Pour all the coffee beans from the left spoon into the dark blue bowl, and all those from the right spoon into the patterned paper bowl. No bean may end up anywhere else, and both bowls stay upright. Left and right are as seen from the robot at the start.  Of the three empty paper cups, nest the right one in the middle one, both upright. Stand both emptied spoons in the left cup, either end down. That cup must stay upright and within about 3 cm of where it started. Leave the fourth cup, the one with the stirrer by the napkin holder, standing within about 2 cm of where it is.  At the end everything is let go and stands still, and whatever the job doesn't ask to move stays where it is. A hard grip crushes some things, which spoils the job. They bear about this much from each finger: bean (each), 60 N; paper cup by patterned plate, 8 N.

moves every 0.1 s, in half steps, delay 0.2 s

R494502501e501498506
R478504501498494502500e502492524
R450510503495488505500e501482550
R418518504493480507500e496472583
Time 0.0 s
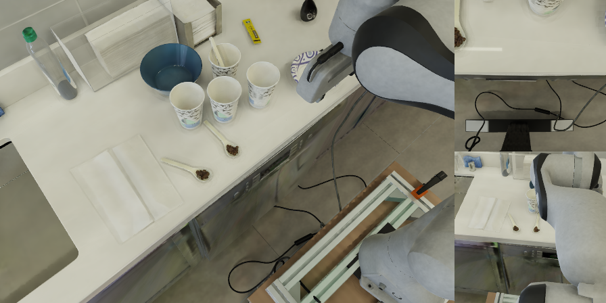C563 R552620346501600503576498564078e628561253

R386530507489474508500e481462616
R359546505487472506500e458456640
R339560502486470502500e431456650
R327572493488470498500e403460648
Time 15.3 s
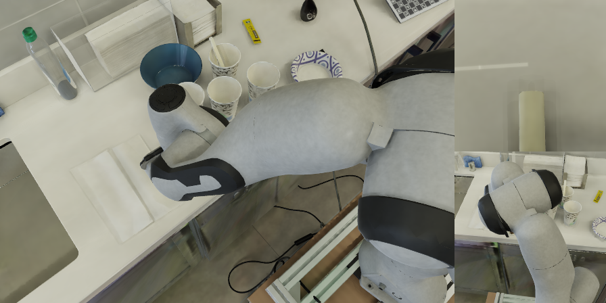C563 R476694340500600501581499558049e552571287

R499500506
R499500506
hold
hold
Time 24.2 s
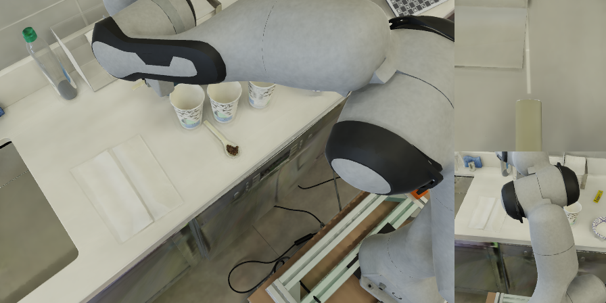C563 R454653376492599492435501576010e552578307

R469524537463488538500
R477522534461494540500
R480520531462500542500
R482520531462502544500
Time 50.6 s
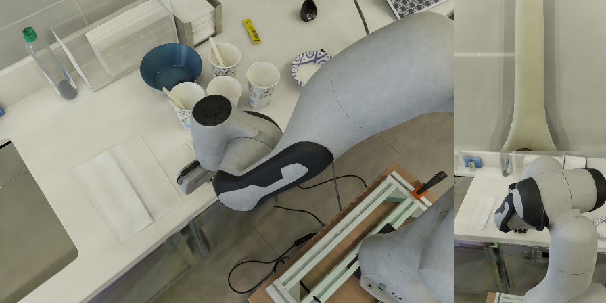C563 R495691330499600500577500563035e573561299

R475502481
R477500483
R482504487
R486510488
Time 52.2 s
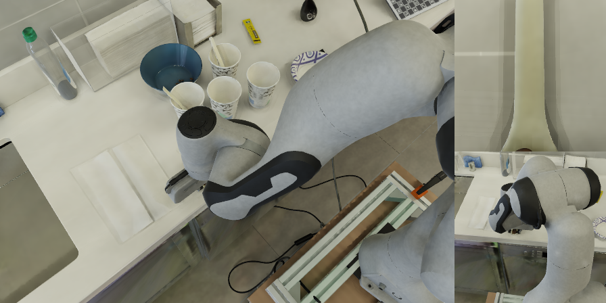C563 R490694326500600500578500563035e570563300

hold
hold
hold
R502500502500500500516
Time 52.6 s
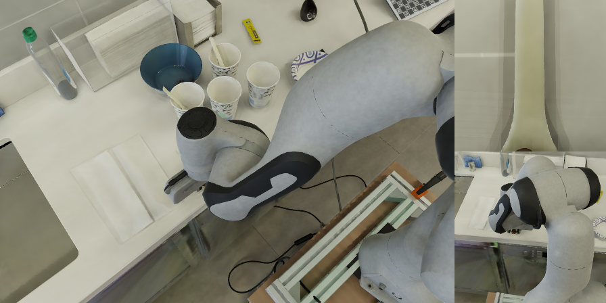C563 R489694326500600500578500563035e570563300

R502500502500500500516
R502500502500500500510
hold
hold
hold
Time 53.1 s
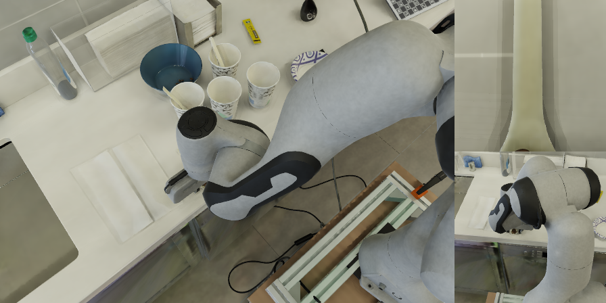C563 R489694327500600500578500562049e570563300

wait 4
R500488500
R498476502
R488466514
R480456525
R466458545
R456466559
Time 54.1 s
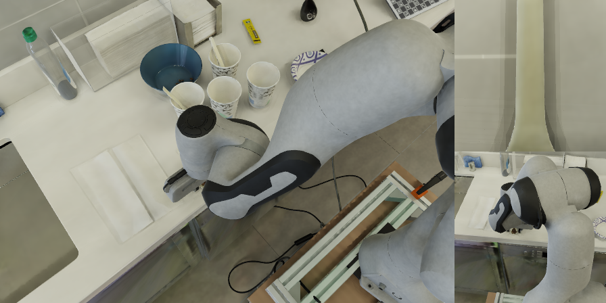C563 R488693327499600501578501562049e570563300

R462476554
R459490553495496497500
R463500548495496495500
R464504544495496495500
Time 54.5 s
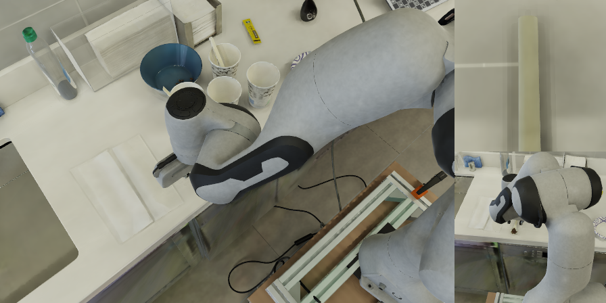C563 R483687335498600502579501561049e569563302

R470504533495496495500
R479510523497496496500
R484516516497496496500
R492516511497496496500
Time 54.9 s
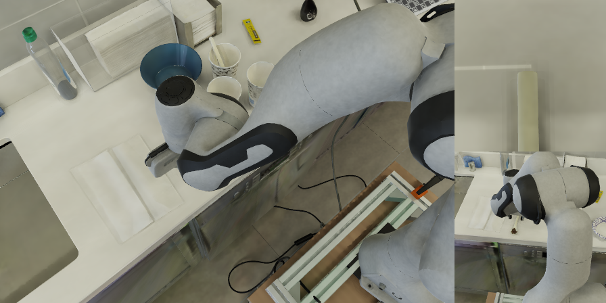C563 R478688340498600501579501561049e566566305

R493514509497496496500
R495512507
R495510505
R495510505
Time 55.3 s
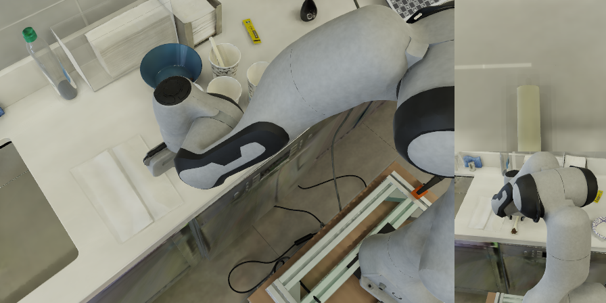C563 R477691341499600500580501561049e564568307

R495508505
R493506507
R493504507
R493504507
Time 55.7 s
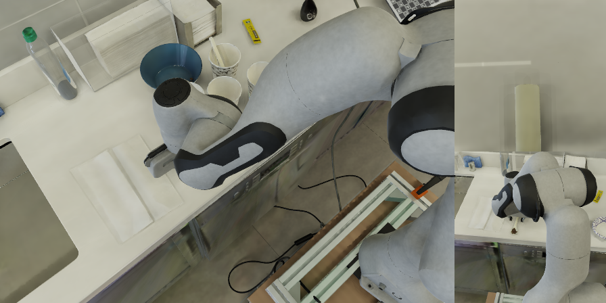C563 R477693341500600499580501561049e563569307

R493504505
R493502505
R493502505
R493500505
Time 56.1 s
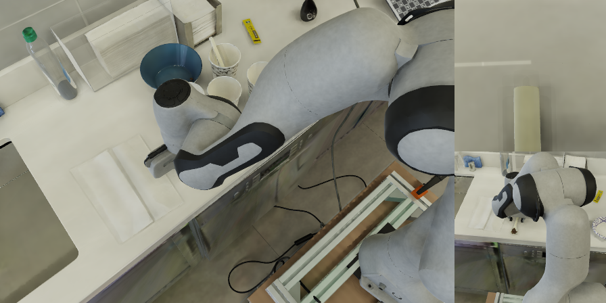C563 R477694341500600499580501560049e562569308

R493498505
R493498505
R493498505
R495498505
R496500501
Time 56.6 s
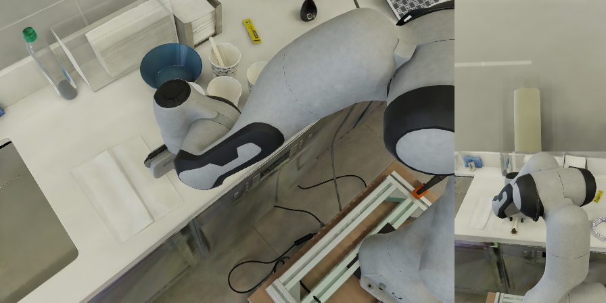C563 R477694342499600500579501561049e562569308

hold
hold
hold
hold
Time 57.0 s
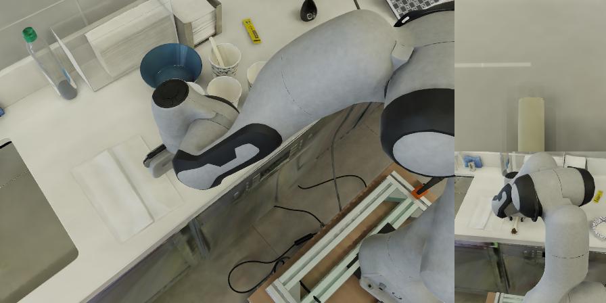C563 R476694342499600500578500563049e562570308

hold
R502498500500500500495
R502498500498500500495
R502498500498500500495
R502498500498500500495
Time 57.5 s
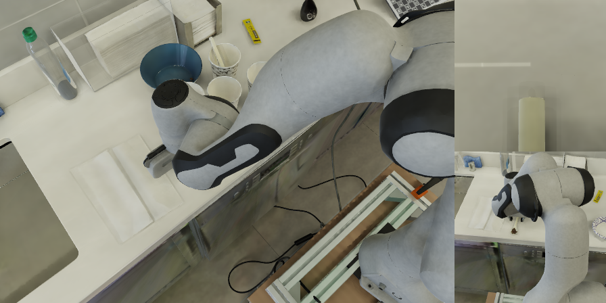C563 R476694342500600500578500563043e561570308

R502498500498502500495
R502498500500502500495
R502498500500502500495
R502498500500500500495
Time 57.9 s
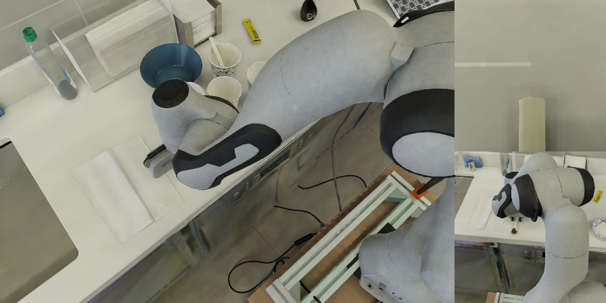C563 R476694342499600500578500563033e561570308

R502498498500500500495
R502498498500500500495
R502498498500500500495
R502498498500500500495
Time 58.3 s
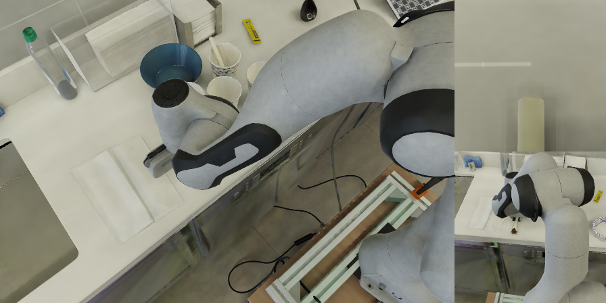C563 R476694342499600500578500563017e561570308

R502498498500500500495
R502498498500500500495
R502498498500500500495
R502498498500500500495
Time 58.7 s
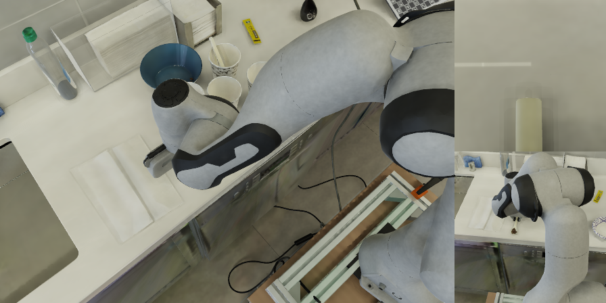C563 R476694342499600500578500563010e561570308

R502498498500500500495
R502498498500500500495
R502498498500500500508
hold
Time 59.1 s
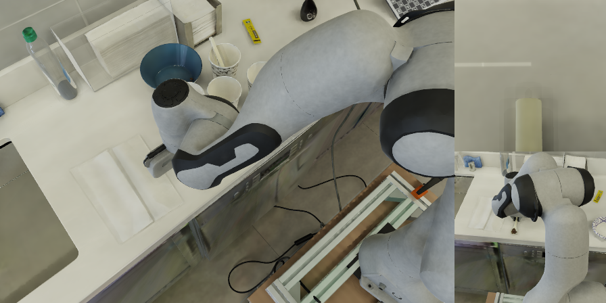C563 R476694342499600500578500563010e561570308

R502486498
R502472498
R506436499500498500500
R510406501500494500500
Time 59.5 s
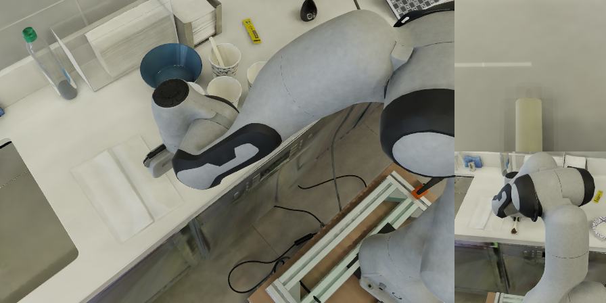C563 R476694342499600500578501562010e562569307

R519370505500486500500
R527348508500480500500
R543344518500476500500
R552350527502474500500
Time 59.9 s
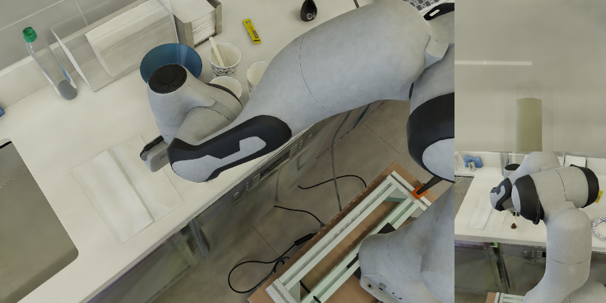C563 R477681342500600499576501565010e568565303

R563386541502476500500
R568422551502478500500
R569452554500482500500
R574480560500484500500
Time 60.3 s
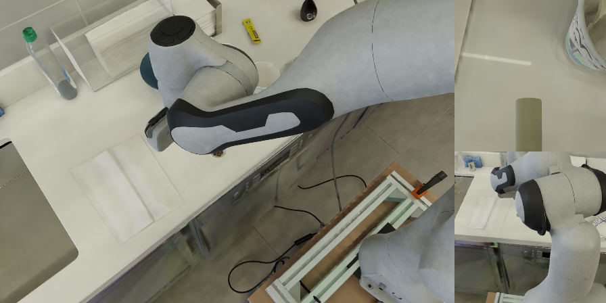C563 R483658346499600500566500575010e579558296

R576494563500486500500
R579500567500486500500
R562500551500490500500
R562498551500490500500
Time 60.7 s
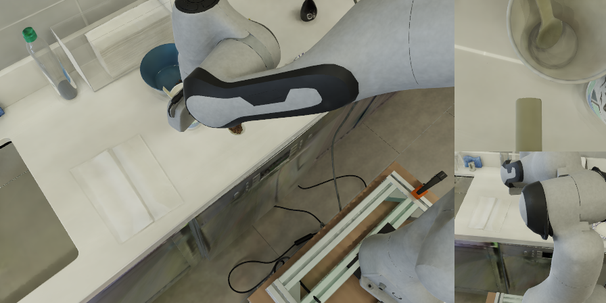C563 R493654356499600500560501580010e585556295

R562498551502490500500
R569498558502488500500
R560498548502490500500
R565498553502490500500
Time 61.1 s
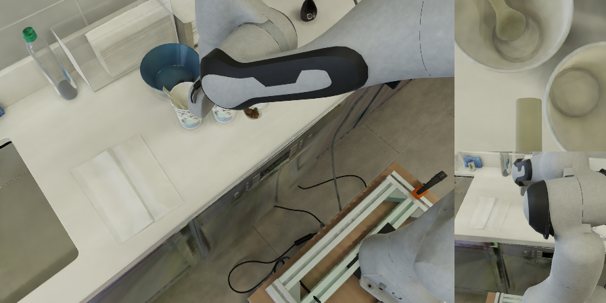C563 R502654365500600499554501584010e587555296

R565498555502490500500
R572500562502488500500
R560500550500490500500
R562500551500490500500
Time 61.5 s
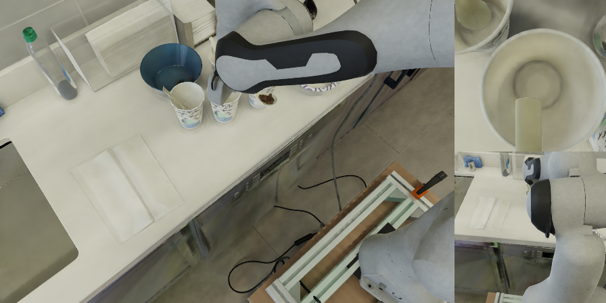C563 R509653373500600499550501587010e589555296

R563500553500490500500
R570500560502488500500
R558500550500492500500
R559498554500490500500
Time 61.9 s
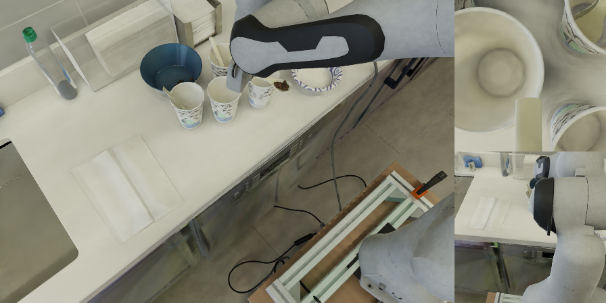C563 R518653381500600499545501589010e590555298

R559498558500490500500
R563498568502488500500
R551498559502492500500
R552498565502490500500
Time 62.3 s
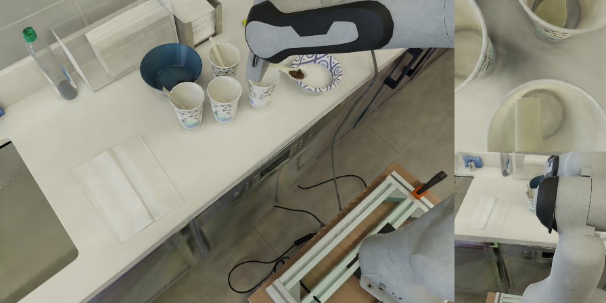C563 R528653389500600499540501592010e592555299

R551500569500490500500
R556502577500488500500
R547506570500492498500
R543510568499492496500
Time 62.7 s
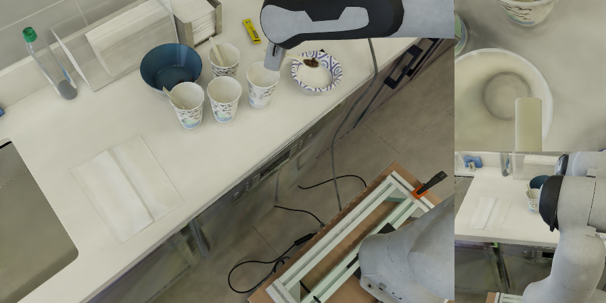C563 R537652396499600500535500594010e593555300

R535510561499492496500
R529510558499492496500
R526508553498494498500
R523508549
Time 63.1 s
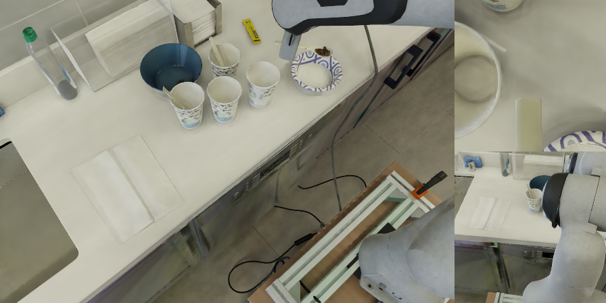C563 R544652403499600500531500595010e593556303

R521508543498496498500
R515508536
R513508532
R511508533499498496500
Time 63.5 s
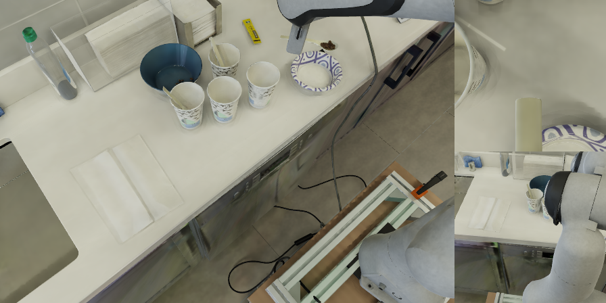C563 R548652408498600500528501596010e593557305

R513508532
R515508534500496498500
R515508534
R513508530
